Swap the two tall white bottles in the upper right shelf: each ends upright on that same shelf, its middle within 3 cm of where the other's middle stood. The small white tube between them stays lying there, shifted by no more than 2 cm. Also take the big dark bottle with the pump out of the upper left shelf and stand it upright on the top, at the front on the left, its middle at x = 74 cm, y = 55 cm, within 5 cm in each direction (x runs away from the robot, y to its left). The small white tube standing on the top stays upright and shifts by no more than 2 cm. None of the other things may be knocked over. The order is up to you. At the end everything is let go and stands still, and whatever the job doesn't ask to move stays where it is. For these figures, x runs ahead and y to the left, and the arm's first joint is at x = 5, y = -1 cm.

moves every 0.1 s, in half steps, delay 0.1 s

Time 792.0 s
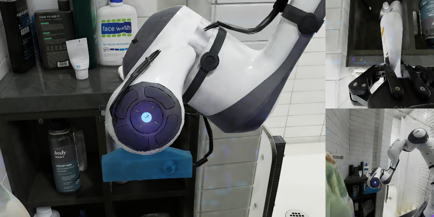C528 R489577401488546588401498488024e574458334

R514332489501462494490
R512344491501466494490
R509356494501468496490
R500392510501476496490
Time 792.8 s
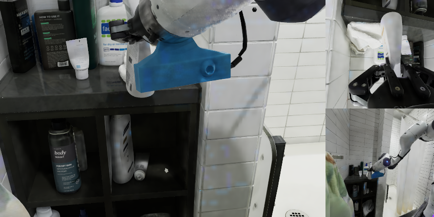C528 R490543406469545584406501465024e592444314

R452512575494494499490
R448518572494494499490
R447516570494494499490
R453512559494494499490
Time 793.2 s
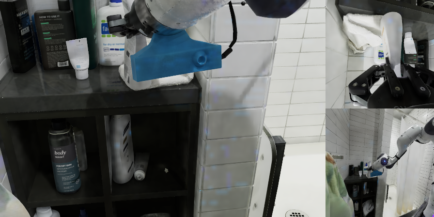C528 R487544414469545584407501464024e590445320

R458512554496494501490
R463510547496494501490
R466510542496494501490
R469510539496494499490
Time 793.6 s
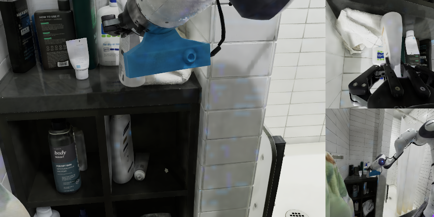C528 R484545419468545583407501464024e588448326

R471510537496494499490
R474516532496494499490
R477520525496494499490
R479526519496496499490
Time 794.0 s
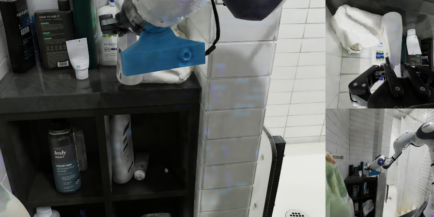C528 R482546422468545583407501464024e587449329

R483526516494496499490
R484526513494496499490
R486524513494498499490
R486524513494498499490
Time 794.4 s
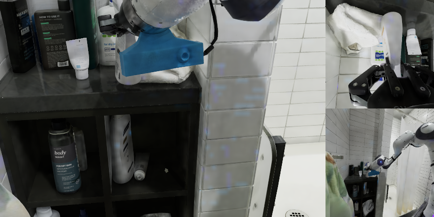C528 R482546423467545583407501463024e587450330

R486524513494498499490
R486524513494498499490
R488524511494498499490
R491524504494496499490
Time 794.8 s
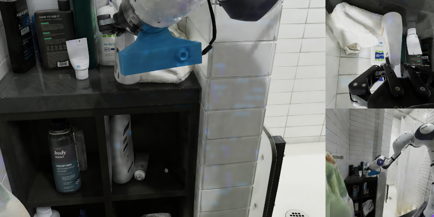C528 R481546424467544583407501463024e586451331

R494524499494496499490
R495524497493496497490
R495524497494498499490
R495524497494498499490
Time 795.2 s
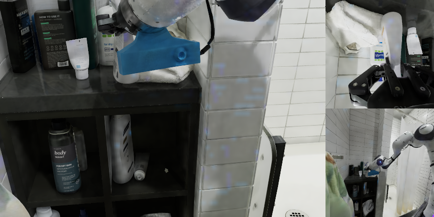C528 R480546425467544583407501463024e586451331

R494514493494498499490
R493504487494500499490
R487488478494504499490
R481472469494506499490
R462474465496512499490
R446478464498516498490
R439482472500520498490
